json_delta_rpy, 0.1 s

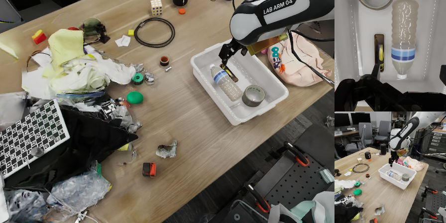R 585 -136 174, 2 2 -100, 15 99 2, 84. Camera 310 406 826, 35 -28 -89, -62 -78 0

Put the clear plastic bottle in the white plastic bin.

{"arm": {"position": {"x": -1.1, "y": 0.1, "z": 2.9}}}
